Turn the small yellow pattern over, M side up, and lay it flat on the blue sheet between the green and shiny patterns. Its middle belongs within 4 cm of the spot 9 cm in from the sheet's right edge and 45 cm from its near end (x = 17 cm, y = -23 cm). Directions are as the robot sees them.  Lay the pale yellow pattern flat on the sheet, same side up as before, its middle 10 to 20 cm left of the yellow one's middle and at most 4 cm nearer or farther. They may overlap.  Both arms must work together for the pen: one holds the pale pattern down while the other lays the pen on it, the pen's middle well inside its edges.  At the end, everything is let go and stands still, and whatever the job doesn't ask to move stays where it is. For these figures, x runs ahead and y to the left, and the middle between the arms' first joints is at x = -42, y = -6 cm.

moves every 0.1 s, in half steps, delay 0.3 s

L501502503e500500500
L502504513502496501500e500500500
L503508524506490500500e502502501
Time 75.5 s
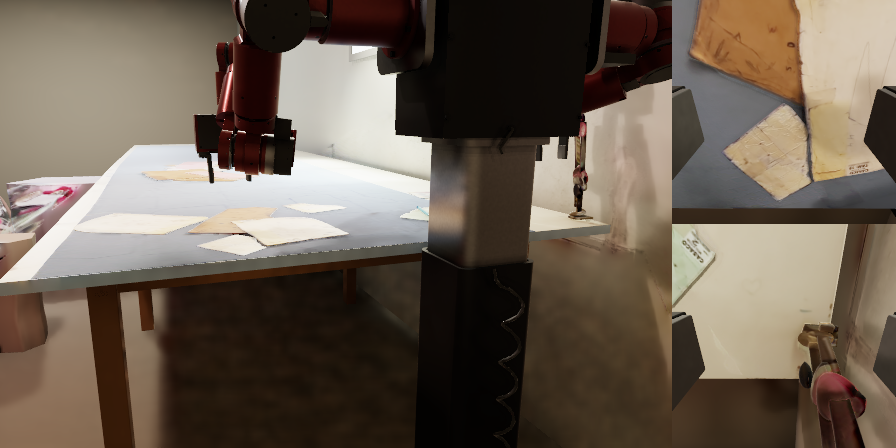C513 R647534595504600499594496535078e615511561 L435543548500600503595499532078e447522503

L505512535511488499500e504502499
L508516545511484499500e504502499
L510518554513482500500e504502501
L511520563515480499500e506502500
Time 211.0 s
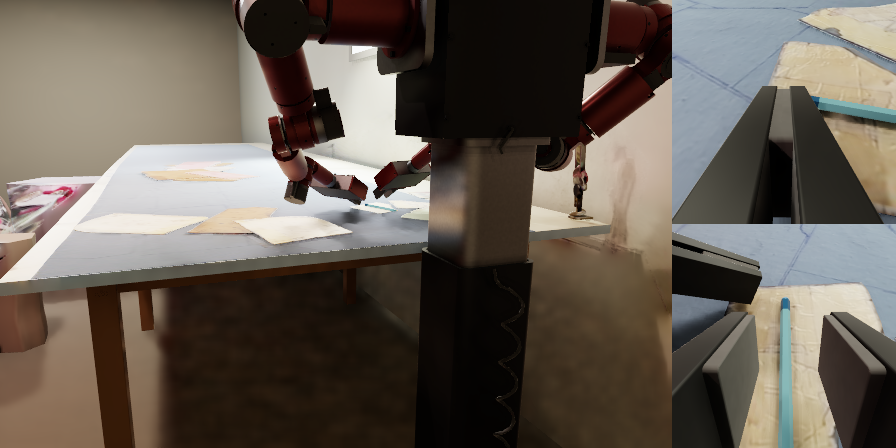C513 R533561620450559563578500562027e625526540 L517567630555547569579500438000e472514517

hold
hold
hold
R505494491500500500540 L494494492500502500540
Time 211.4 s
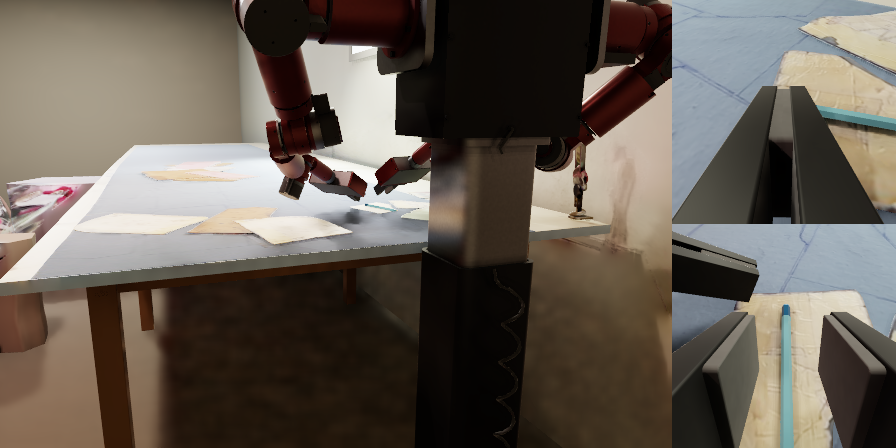C513 R533559620450559563578500562027e625526539 L516565629555547569578500438000e471516515

R512488483500500500540 L489488484500502500540
R515486482500500500534 L485488482500500500540
R515486482500500500514 L485488482500500500540
R508492490 L489494490500500500527
R506490494 L492490491500500500508
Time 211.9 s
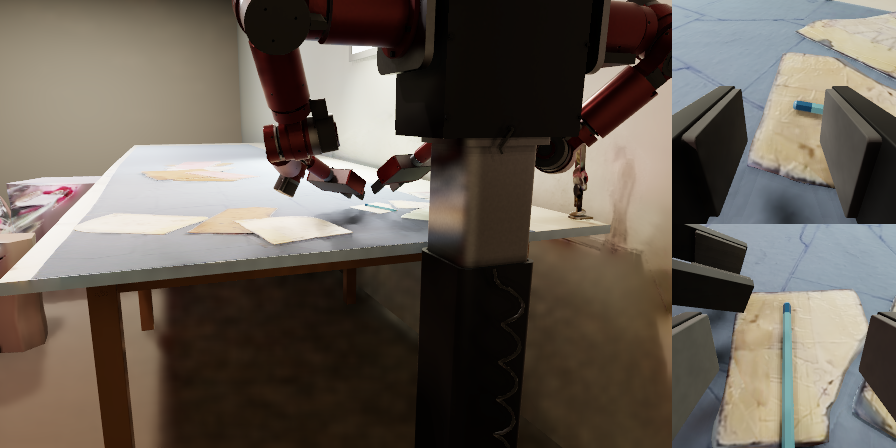C513 R535557617450559563578500562075e626527537 L514563627555547569578500437051e469519512

R508480490 L493480489
R505476491 L494478494
R503474497 L495476496
R501484498 L497484497
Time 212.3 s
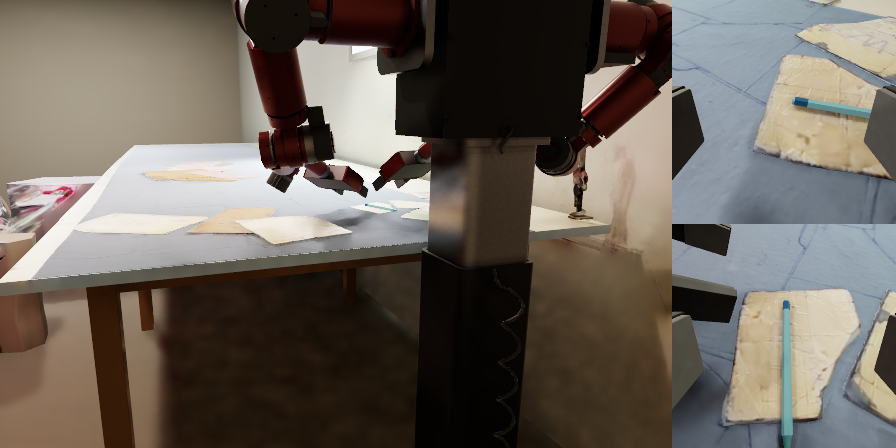C513 R537554615450559563578500562078e626528535 L513560624556547569578500437078e467521510

R498494499 L498498499
hold
hold
hold
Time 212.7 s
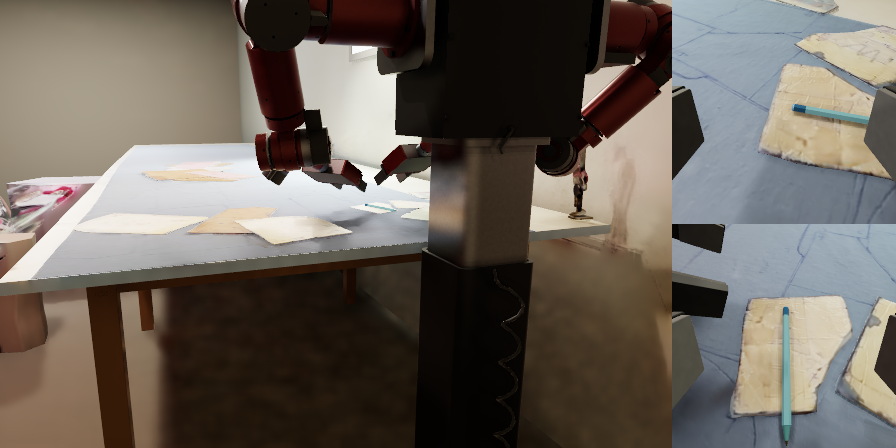C513 R537550614450559563578500562078e626528535 L512557624556547569578500437078e466522508

hold
hold
hold
hold
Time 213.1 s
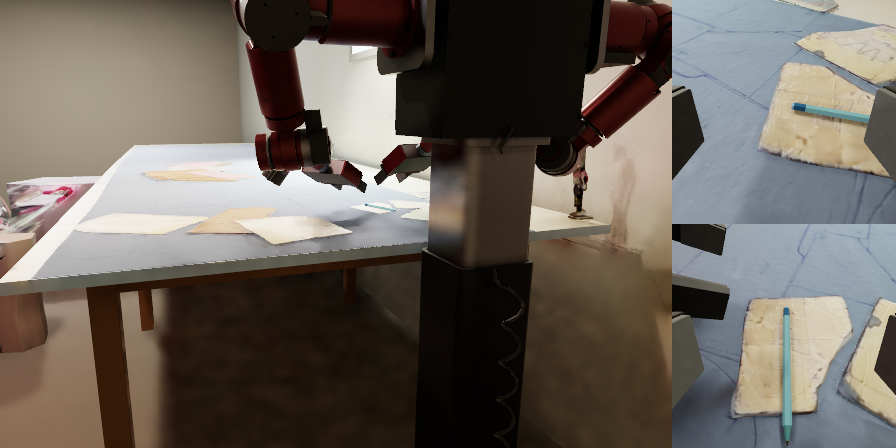C513 R537550614450559563578500562078e626528535 L512557623555547569578500437078e466522508

hold
hold
hold
hold
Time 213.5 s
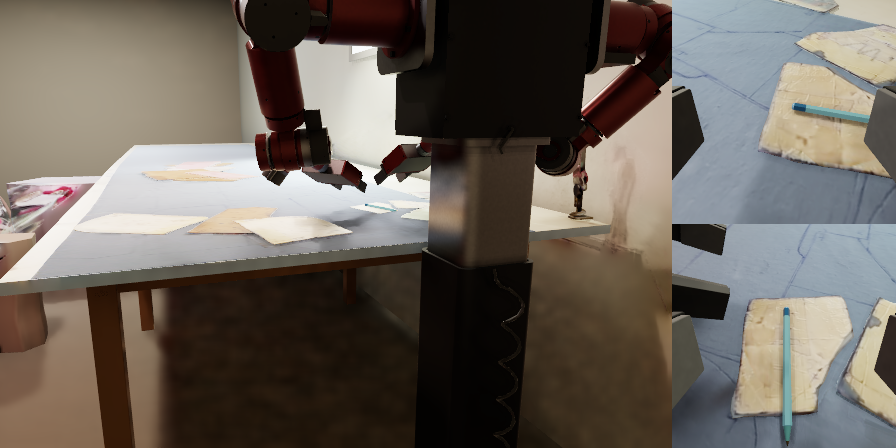C513 R537550614450559563578500562078e626528535 L512557624555547569578500437078e466522508

hold
hold
hold
hold
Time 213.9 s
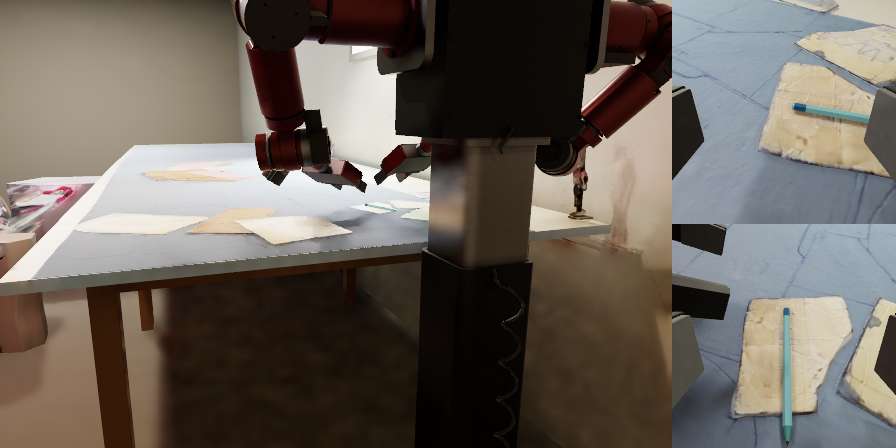C513 R537550614450559563578500562078e626528535 L512557624555547569578500437078e466522508

done
